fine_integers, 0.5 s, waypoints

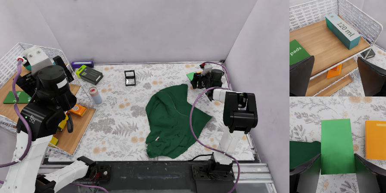R 528 -301 83, 86 28 -43, 29 -96 -3, 56. L 241 362 481, 72 69 -7, 69 -72 -2, 84. Camera -121 7 903, 55 2 -84, 0 -100 -3
52788,-30072,8346,-24871,-3478,-15573,5626,24117,36177,48114,-18450,-7228,-17039,8350

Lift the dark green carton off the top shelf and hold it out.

53742,-31374,9459,-24992,-2979,-16440,1524,21128,42724,46818,-15596,-10300,-14524,8370
